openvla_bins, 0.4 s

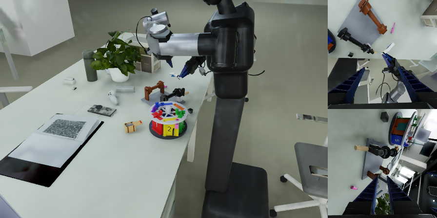R 109 -207 1612, -61 76 -21, -16 -38 -91, 28. L 42 -290 1484, 25 59 77, -6 -78 62, 102. Camera 834, 0 -84 -54

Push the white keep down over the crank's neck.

129 133 90 35 176 126 33 128 128 128 128 128 128 254
